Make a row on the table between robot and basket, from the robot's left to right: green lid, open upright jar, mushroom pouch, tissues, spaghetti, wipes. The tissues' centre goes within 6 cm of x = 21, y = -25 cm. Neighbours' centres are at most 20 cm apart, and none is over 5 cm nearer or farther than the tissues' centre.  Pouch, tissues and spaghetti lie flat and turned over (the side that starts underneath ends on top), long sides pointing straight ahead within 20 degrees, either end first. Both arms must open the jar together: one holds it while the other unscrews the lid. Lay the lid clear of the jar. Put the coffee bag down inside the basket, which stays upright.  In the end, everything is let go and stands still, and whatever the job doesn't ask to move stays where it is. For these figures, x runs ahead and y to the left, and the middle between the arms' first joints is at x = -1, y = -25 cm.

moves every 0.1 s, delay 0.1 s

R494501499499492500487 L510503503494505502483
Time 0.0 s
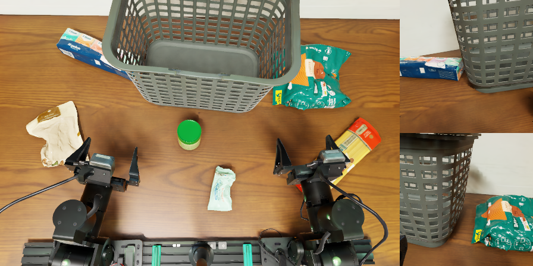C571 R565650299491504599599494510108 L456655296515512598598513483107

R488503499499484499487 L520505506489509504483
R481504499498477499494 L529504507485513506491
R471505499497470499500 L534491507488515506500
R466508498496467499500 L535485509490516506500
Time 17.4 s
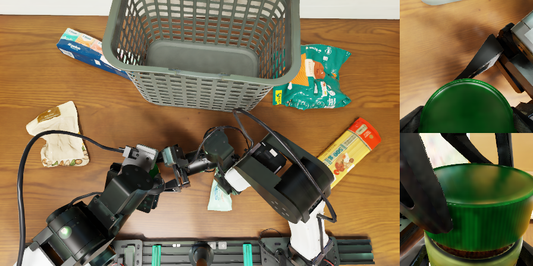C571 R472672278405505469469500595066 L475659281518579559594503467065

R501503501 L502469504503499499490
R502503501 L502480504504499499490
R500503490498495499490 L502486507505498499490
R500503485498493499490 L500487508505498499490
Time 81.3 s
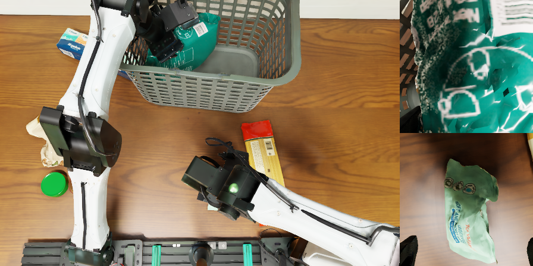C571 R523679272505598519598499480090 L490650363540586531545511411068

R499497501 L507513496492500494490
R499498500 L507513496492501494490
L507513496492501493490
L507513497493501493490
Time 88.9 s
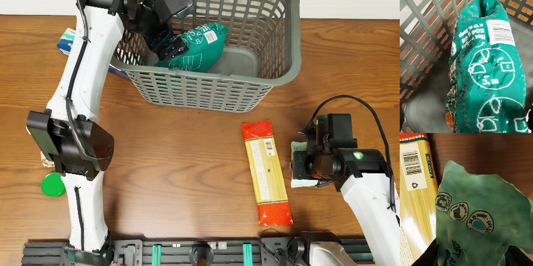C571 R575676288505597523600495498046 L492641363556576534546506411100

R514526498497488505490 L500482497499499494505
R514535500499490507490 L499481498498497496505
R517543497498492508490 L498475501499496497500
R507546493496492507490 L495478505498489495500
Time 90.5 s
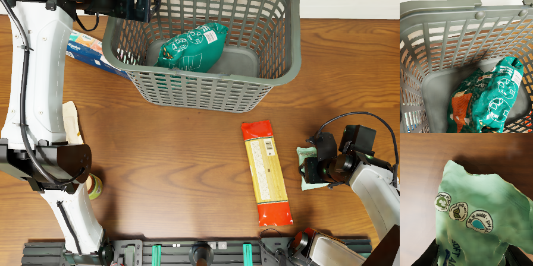C571 R585694290495597523599502510046 L471617364546568557588473462104

R498504496 L454502505490473494500
R498504497 L454505506491473494500
R498504497 L453507507491473495500
R498504496 L453515508490473495500
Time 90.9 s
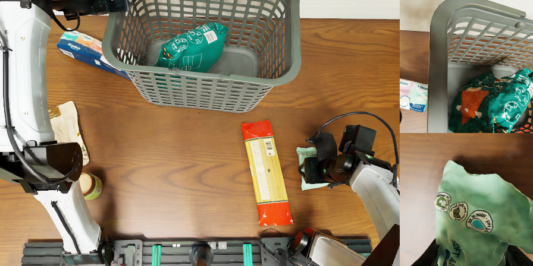C571 R585694290495597523599503510046 L456617365535571561592462492104

R498504496 L454520508490473495500
R498504496 L455530510488473495500
R498504496 L456538510487472495500
R498504496 L458546510486472496500
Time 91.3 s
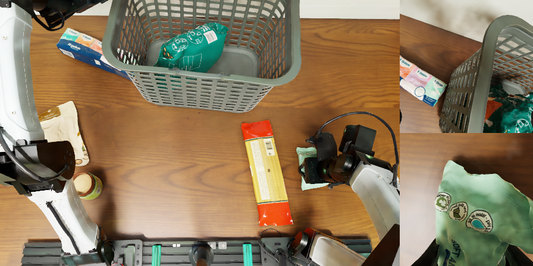C571 R585694290495597523599503510046 L444619366525573563588455517104

R498504496 L460555510485472496500
R498504496 L471544508488479498500
R498504496 L473546507488480499500
R498504496 L474550508488479499500
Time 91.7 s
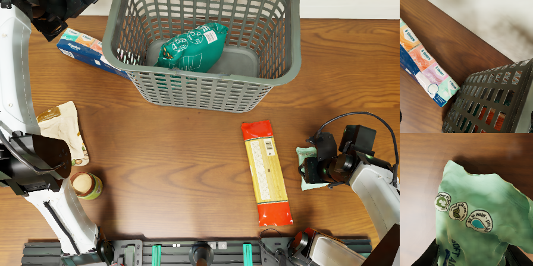C571 R585694290495597523599503510046 L437628368516578561579453539104

R498504496 L476549507488481500500
R498504496 L477555507488480500500
R498504496 L478558507488479501500
R498503496 L480556505488481501500
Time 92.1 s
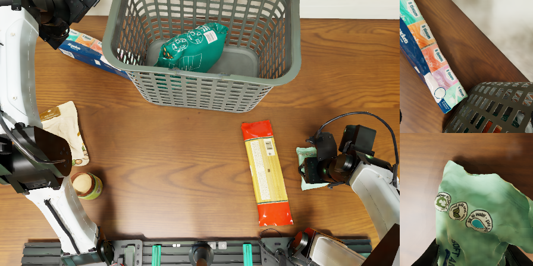C571 R585694290495597523599503510046 L432638369508582557570455555104

R498503496 L484558505488480501500
R498503496 L487561507488480502500
R498503496 L488559506488480502500
R498503496 L492562506488480503500
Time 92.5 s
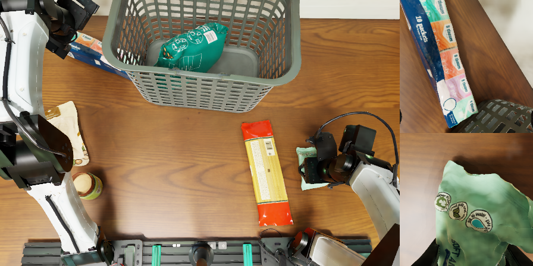C571 R585694290495597523599503510046 L428651371499586551558459571104

R498503496 L495558506489480503500
R498503496 L495555505490481504500
R498503496 L494543503492486504500
R499503497 L492536504493489504500
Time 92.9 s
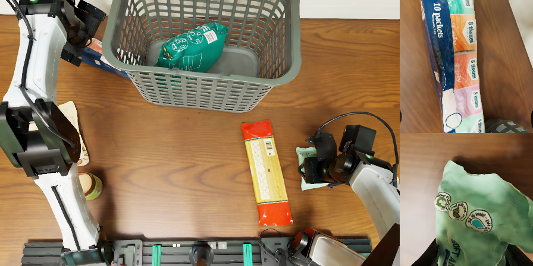C571 R585694290495597523599503510046 L428663373492590544546464582104

R499503497 L491532505494491504500
R499503496 L492531507495492504500
R499503496 L494528506496494504500
R499503497 L495522506497495504500
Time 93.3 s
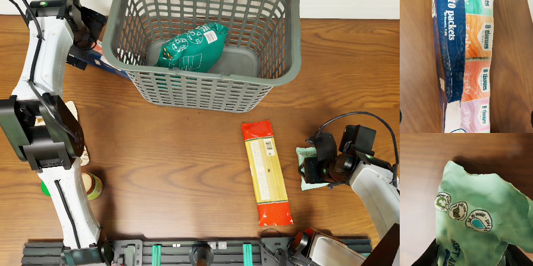C571 R585694290494597523599503510046 L427669374489591540539467586104

R499503497 L495519507497496505500
R499503496 L496521507497496505500
R499503496 L496522506497496505500
R499503496 L496522505496496504500
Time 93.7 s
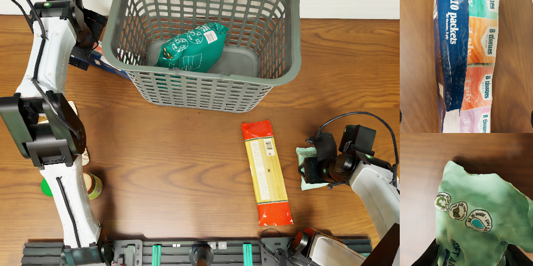C571 R585694290494597523599503510046 L426671375487591539537468587104

R499503496 L496519505497497504500
R499503496 L496516503497498504500
R499503496 L496514501497499504500
R499503496 L497514502497499504500
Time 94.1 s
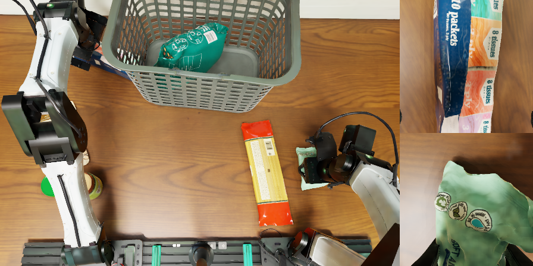C571 R585694290494597523599503510046 L426673376487591539536468588104

R499503496 L497514501497499504500
R499503496 L497514502497499504500
R499503496 L497512501497499504500
R499503496 L498508501498500503500
R499503496 L499502500
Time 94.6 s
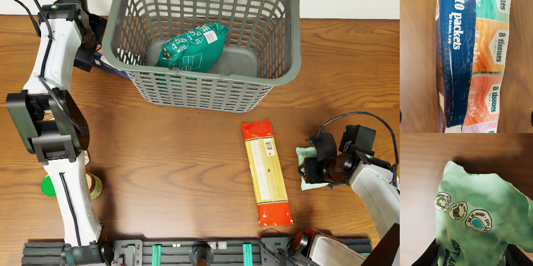C571 R585694290494597523599503510046 L426676376484592537536471589104

R499503496
R499503496
R499503496
R499503496
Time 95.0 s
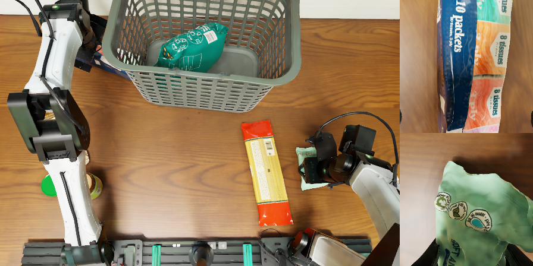C571 R585694290494597523599503510046 L425676376483591537536471589104

R499503496
R499501496499500500531 L499509503
R499499496499500500531 L497517507
R499497497499500500524 L496527511
R502493501 L494532514
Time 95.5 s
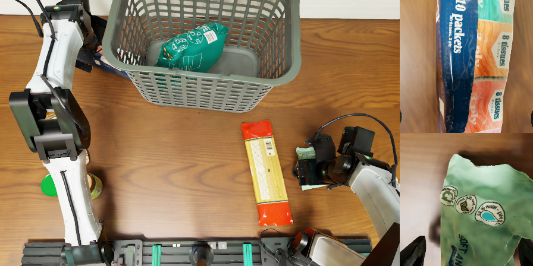C571 R584695288493597522599505510076 L425680378483592536536472589104

R503484502 L493529512
R504476501 L492524511
R507461504504500497500 L494514509
R510448509507500496500 L495508508
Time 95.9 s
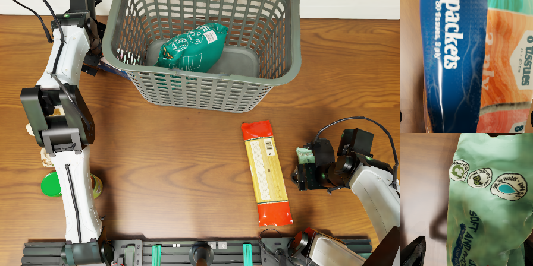C571 R583694284491598516599508510076 L425689380483592535537473589104

R511445510509500495500 L495505506
R509445509509500497532 L495503505
R505445506507500500532 L496502504
R504448507507500501515 L496501503
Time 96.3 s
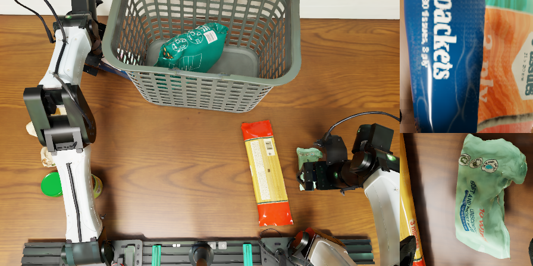C571 R584678282490598515599509509107 L425691382483592535537473589104

R489462514507501504500 L496501503501500499460
R475475519506501507500 L496501502501500499460
R466483518504503510500 L496501502501500499460
R477485514504504508500 L496502501501500499460
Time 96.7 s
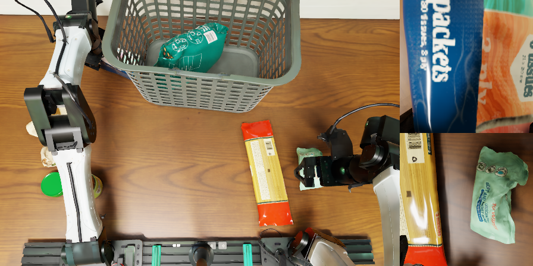C571 R579672284484597517598515511107 L425691382483592536537472589071

R489486511504505504500 L496502501501500499460
R497486509504504501500 L497502499500500499460
R499487508504502500500 L498502498
R500487508504502499500 L497498495
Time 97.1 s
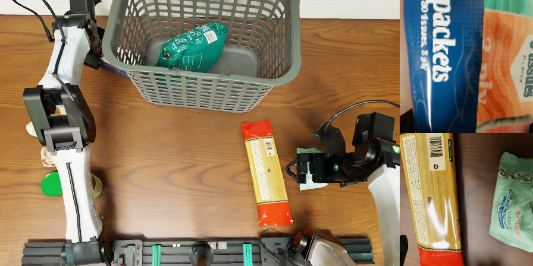C571 R574672285478596517598521507107 L424690383483591537537471588071

R501487508504501499500 L495493493
R501489507503501499500 L490483487
R501493504 L487475483
R500496502 L487473484
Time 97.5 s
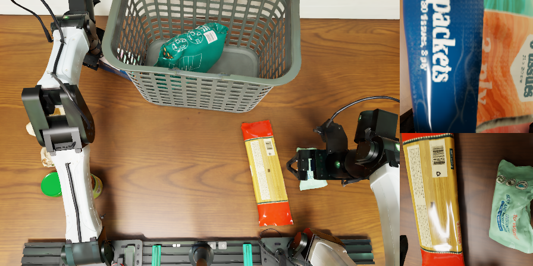C571 R575670287479596520598520507107 L422690381484592536538473588071

R500498500 L490467487
R500498500 L494463490
L497460492504500500490
L498458495505500501490
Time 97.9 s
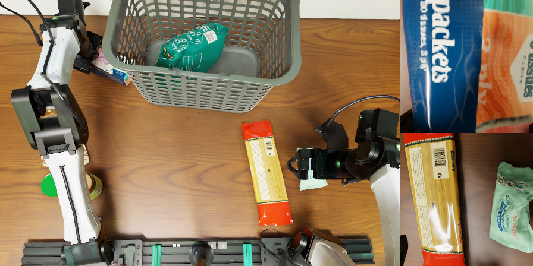C571 R574669287479596521598520507107 L418689377484593532536475590071

L498458496505500501490
L498459496505500501490
L498461496505500501490
L498461496505500501490
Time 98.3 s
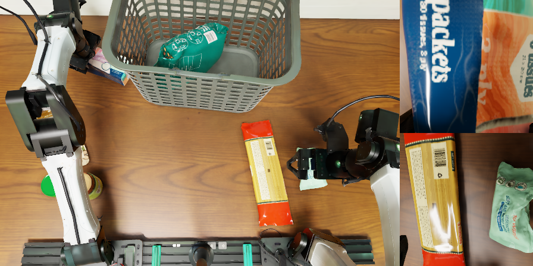C571 R574669287479596521598520507107 L417686376484593532536475590071

L498461495505501500490
L499464496505501500490
L500466498505500500490
L501468499504500501490
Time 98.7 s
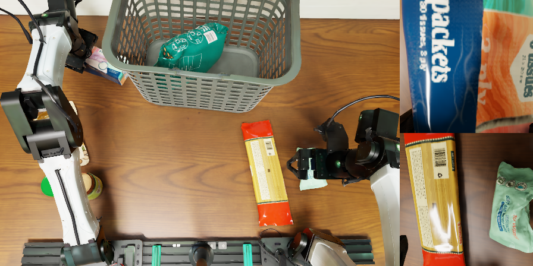C571 R574669287479596521598520507107 L416684375484593533536475590071

L503469499504500501490
L502468502506500501490
L502468503506500501490
L502470502506500501490
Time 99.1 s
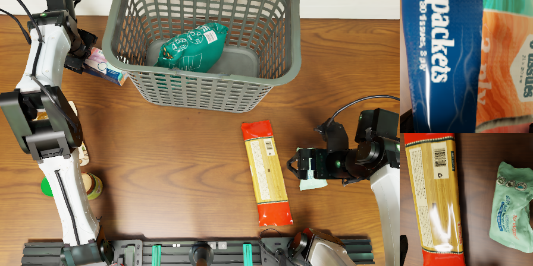C571 R574669287479596521598520507107 L416682374484593533536475590071

L502478502504500501490
L502490500
L502501499
L501505499
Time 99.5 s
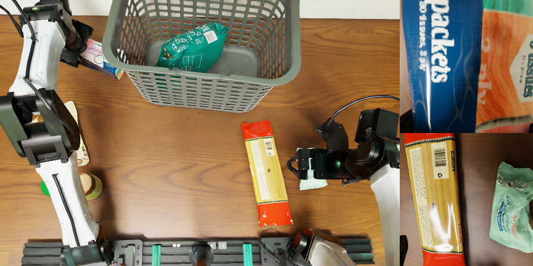C571 R574669287479596521598520507107 L416675375483591537536471588071

L500505499
L500505499
L500504500
L500504500
L499504500
L499504501
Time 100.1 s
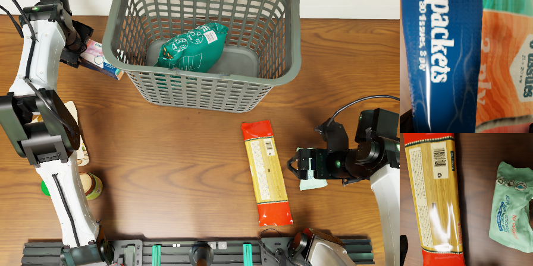C571 R575669287479596521598520507107 L416675374483592537536471589071

L499504501
L499504500
L502502496501508502490
L505500491502516503490
L508496484502523504490
L511482485505528504490
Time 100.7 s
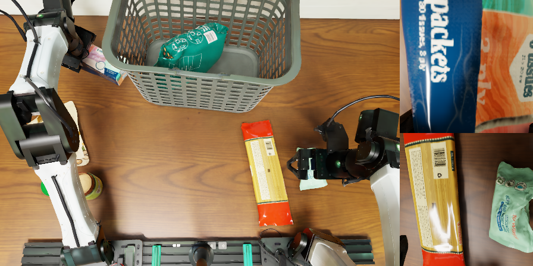C571 R575669287479596521598520507107 L417681371485592537545474585071

L511473487507530504490
L509474486506531504490
L507480484504531503490
L507484483503532502490
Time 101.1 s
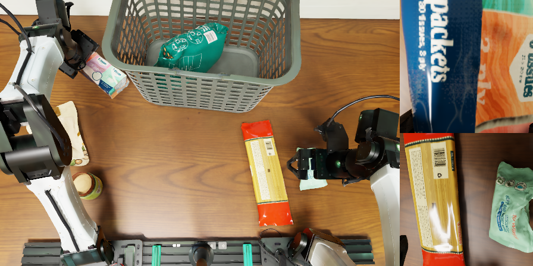C571 R575669287479596521598520507107 L419676367492590543567473569071

R489496500505505505500 L508485481502532501490
R478492501510509510500 L509482480503533499490
R468490499512513516500 L510479477502532497490
R463493498510515521500 L510479473502532494490
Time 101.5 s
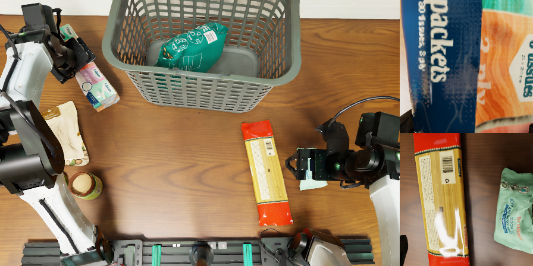C571 R572666287478593530598521505107 L420675361502591542581474552070

R460495497507514526500 L511478469502530489490
R459495497505513528500 L513477465501527485490
R459493498503511530500 L517475463503521479490
R459492497502509532500 L519472467505515476490
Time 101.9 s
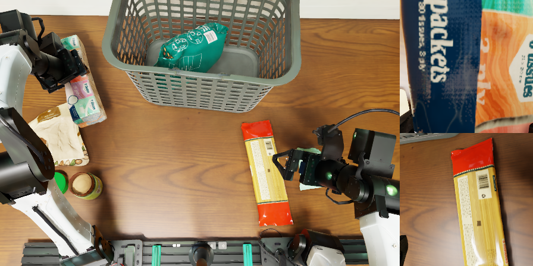C571 R561661288465581546592540499107 L421672349521592533588467535070

R459492497499507533500 L523471469507508473490
R458493495497505533500 L526472469507502472490
R458492495494502534500 L529474470507498471490
R459493494492500534500 L531474471507495470490
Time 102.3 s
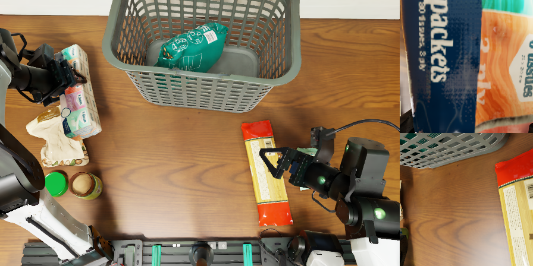C571 R548655289446563556577564501107 L424668338542585532580448531070

R460493494489498533500 L533474472507492469490
R460493492488495532500 L533474474507490469490
R462495491485493531500 L535473475507489469490
R463497490483491529500 L537472474507488469490
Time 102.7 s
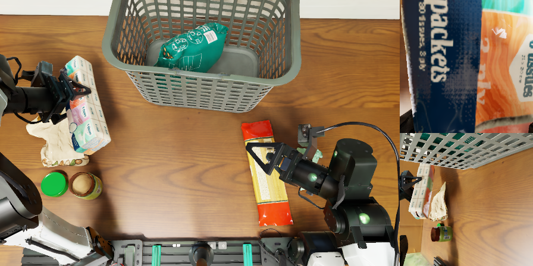C571 R535649290425541553551586505107 L432664327559570541559428537070

R464498489481489527500 L540472473507487469490
R466502489478487524500 L541472471506487469490
R476508490479490517500 L533476478503491473490
R477508490479488515500 L534478476501492473490
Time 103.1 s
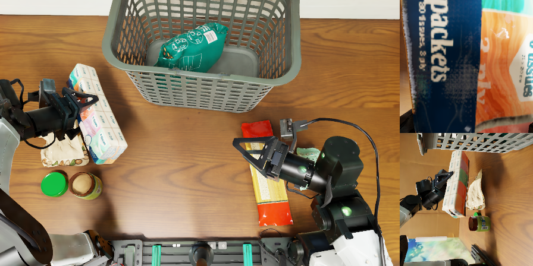C571 R525644290413526541530595504107 L440659320563555554541417537070

R475505490482486516500 L537481475503492474490
R480507490484488512500 L533484476500495477490
R479511487479486511500 L536483474498496476490
R476508488480484511500 L538486475500496477490
